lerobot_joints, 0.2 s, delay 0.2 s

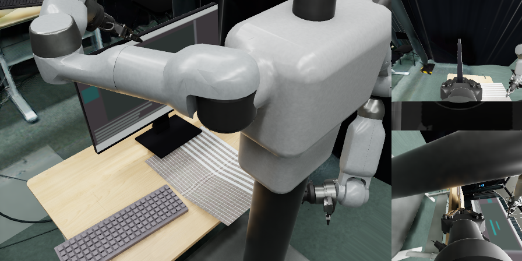R joints -66 50 -70 65 -34 -19 74, 117 -85 50, 73 66 -18, 24 0 97, 2. L joints -28 -68 64 -51 -52 18 67, 624 -32 443, -4 -74 -67, -100 -2 8, 22. Camera -330 579 1044, 55 -50 -67, -68 -74 -1
{"right_j1.pos": -66.3, "right_j2.pos": 49.9, "right_j3.pos": -69.9, "right_j4.pos": 65.4, "right_j5.pos": -34.0, "right_j6.pos": -19.3, "right_j7.pos": 73.7, "right_grip.pos": 3, "left_j1.pos": -27.5, "left_j2.pos": -67.7, "left_j3.pos": 63.5, "left_j4.pos": -50.5, "left_j5.pos": -52.0, "left_j6.pos": 18.0, "left_j7.pos": 66.6, "left_grip.pos": 25}

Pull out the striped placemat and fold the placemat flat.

{"right_j1.pos": -61.8, "right_j2.pos": 50.6, "right_j3.pos": -77.5, "right_j4.pos": 65.3, "right_j5.pos": -27.8, "right_j6.pos": -21.3, "right_j7.pos": 76.8, "right_grip.pos": 0, "left_j1.pos": -27.7, "left_j2.pos": -67.7, "left_j3.pos": 63.4, "left_j4.pos": -50.3, "left_j5.pos": -51.9, "left_j6.pos": 17.8, "left_j7.pos": 66.1, "left_grip.pos": 0}
